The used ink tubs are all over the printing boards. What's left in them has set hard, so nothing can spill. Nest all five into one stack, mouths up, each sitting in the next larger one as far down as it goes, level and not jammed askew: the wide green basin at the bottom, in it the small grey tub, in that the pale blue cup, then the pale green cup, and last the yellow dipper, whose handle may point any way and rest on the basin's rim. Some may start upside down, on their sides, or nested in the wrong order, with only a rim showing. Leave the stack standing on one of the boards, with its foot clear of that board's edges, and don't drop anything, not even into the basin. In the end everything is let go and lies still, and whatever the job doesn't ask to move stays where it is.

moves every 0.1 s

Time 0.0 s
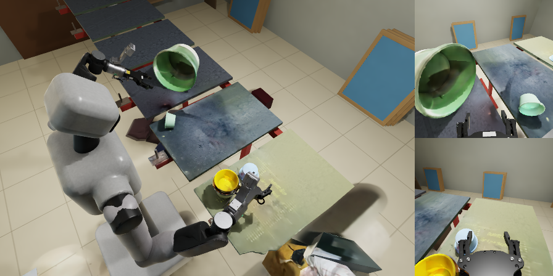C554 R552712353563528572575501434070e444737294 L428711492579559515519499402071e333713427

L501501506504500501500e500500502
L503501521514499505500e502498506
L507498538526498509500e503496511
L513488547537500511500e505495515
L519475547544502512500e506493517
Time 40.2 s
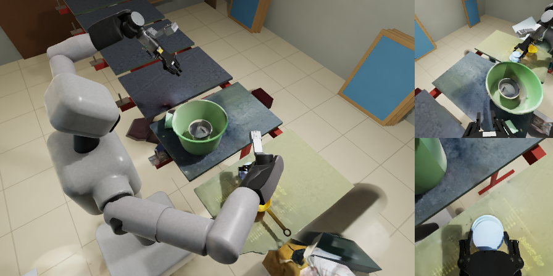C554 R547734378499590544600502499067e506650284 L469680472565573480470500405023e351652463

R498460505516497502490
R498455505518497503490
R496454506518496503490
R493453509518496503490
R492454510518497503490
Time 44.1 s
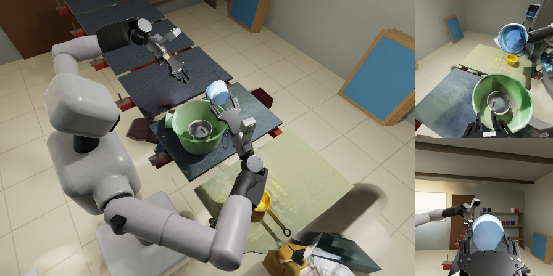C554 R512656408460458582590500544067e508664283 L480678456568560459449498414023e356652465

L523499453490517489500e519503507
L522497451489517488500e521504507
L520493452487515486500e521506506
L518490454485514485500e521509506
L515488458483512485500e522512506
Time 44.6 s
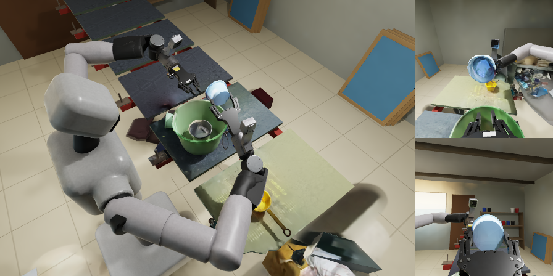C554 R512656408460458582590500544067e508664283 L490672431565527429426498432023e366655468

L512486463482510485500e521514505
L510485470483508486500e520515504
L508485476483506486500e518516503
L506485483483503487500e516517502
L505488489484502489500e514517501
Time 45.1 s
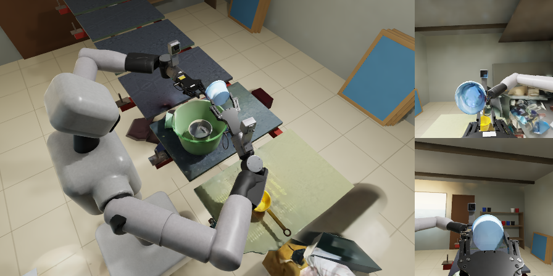C554 R512656408460458582590500544067e508664283 L495662418559486420419501441023e375662470

L504489493486501490500e512515501
L503492497489500492500e510513500
L502495499492499495500e506510500
L501498500495500497500e504506500
Le502502500
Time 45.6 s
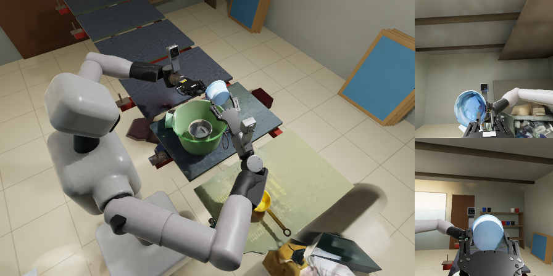C554 R512656408460458582590500544067e508664283 L496658417556468424419501441023e379667470

hold
hold
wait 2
L506497494501500501500e505498500
L515492481502501502500e515495500
L516490477503501501500e518494499
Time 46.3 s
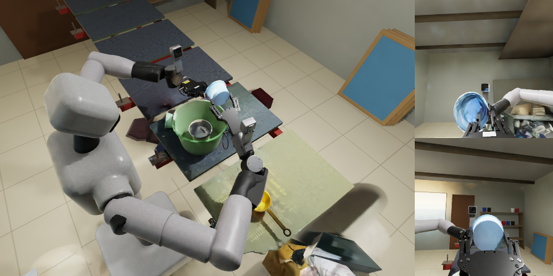C554 R512656408460458582590500544067e508664283 L500657413556470423419500441023e382666470

L508493486e510496499
L501497496
hold
hold
hold
L500499499500500500477
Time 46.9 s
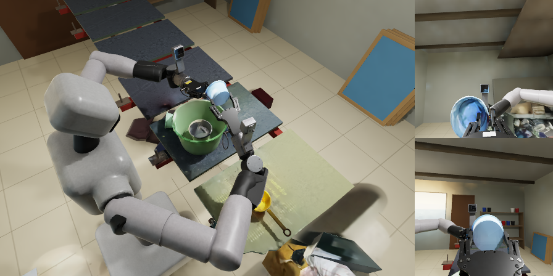C554 R512656408460458582590500544067e508664283 L501656411556470423419501441018e384666470

L500500499500500500477
L500500499500501500489
hold
hold
hold
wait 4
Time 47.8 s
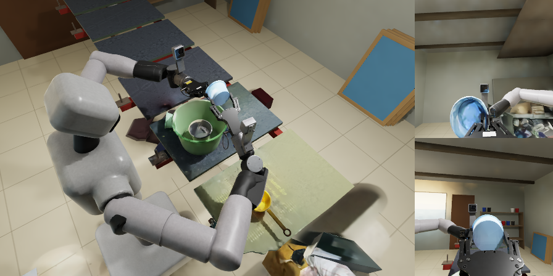C554 R512656408460458582590500544067e508664283 L501656411555470422419501442006e384666470

R500500500500500500514
hold
hold
hold
hold
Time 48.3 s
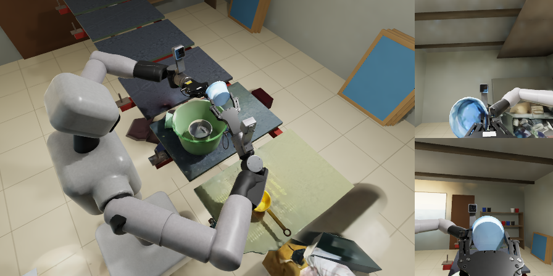C554 R512656408460458582590500544069e508664283 L501656410555470422418501442006e384666470

hold
R501497497
R503493493
R507481484496500498500
R510473478492500495500
R514462471489501492460
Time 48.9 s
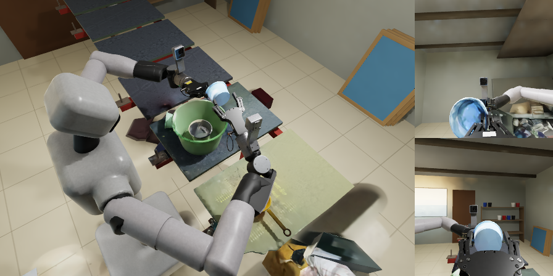C554 R514649402458468585589502545063e505660276 L501656410555470422418501442006e384666470

R515457469485501491460
R515453469485501490467
R514454472486501490486
R508471484493502494495
R503485495500502497500
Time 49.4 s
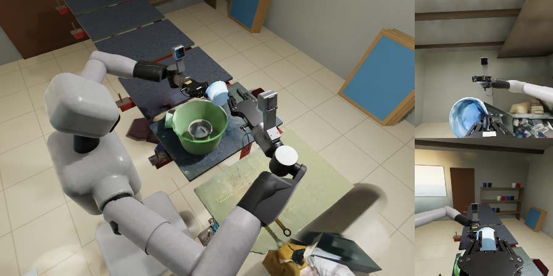C554 R520633390456493590590500544024e500652269 L501656410555470422419501442006e384665470

hold
hold
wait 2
L499502495502501501496e500497500
L497510480509505504496e504490500
L493523462519510509496e509479498
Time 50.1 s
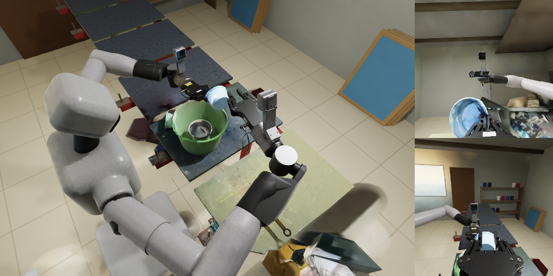C554 R520633390456493590590500544024e500652269 L500660406553481417416502446006e385662470

L489534453527513512496e512468496
L484545458535512514496e512460494
L481555475541509516496e509453490
L480557499544505517496e506448486
L480553524546500516496e501446482
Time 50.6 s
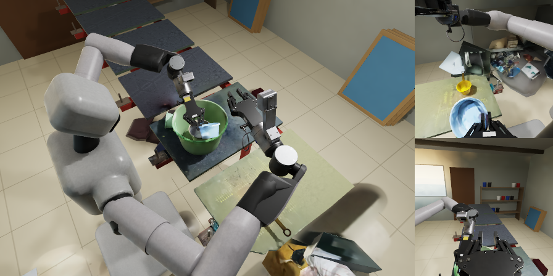C554 R520633390456493590590500544024e500652269 L492688395535554424408506462006e389642465

L482541546546496513496e496448479
L485526560542492510496e492453477
L488511562536490507496e490461478
L490501552527491505496e490471482
L493497532516494502496e493483488
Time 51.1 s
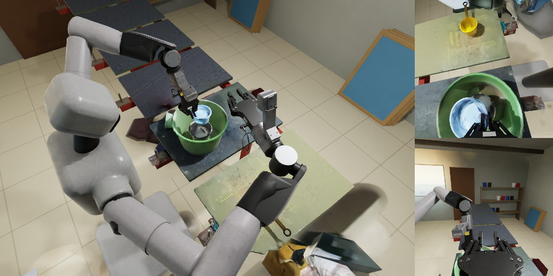C554 R520633390456493590590500544024e499652269 L485698422531592476412517455006e386623456

L496498513507498501496e496493495
L498499503
L500500501
hold
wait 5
L500504500e500504503
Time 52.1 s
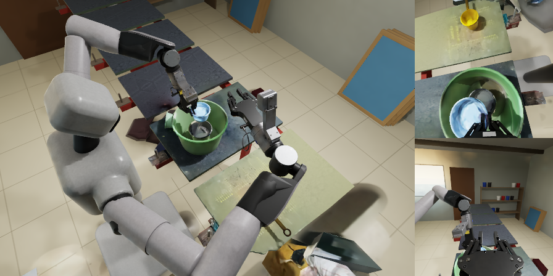C554 R520633390456493590590500544024e499652269 L484698424530593480412519455006e386622456

L501516500e504513509
L501532499499501501496e508524515
L499544497498501502496e510533519
L498549497497501501496e509540520
L497549496497500501496e506542519
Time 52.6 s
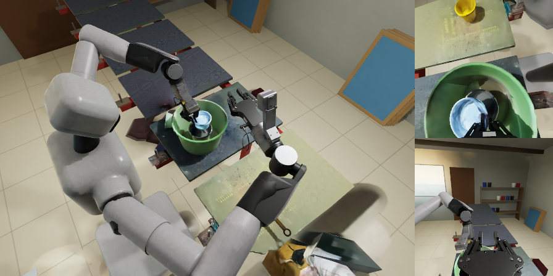C554 R520633390456493590590500544024e499652269 L486715426530593480412519456006e390635463

L496545496e504540515
L496535496e501532511
L496522497498499500496e499521507
L498510497e498509503
L498503498
